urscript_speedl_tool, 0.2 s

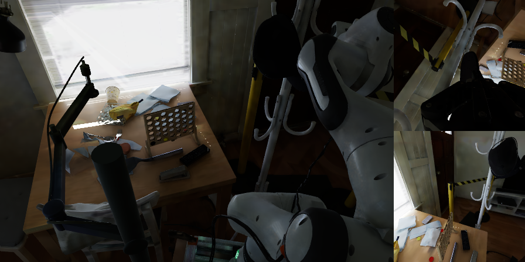R 359 444 758, -8 76 64, -80 33 -49, 2. Camera 986, 0 66 75, 100 0 0

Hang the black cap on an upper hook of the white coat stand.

speedl(in_tool([0.006, -0.002, -0.002, 0.02, -0.02, 0.00]), a=5)
rq_move(133)
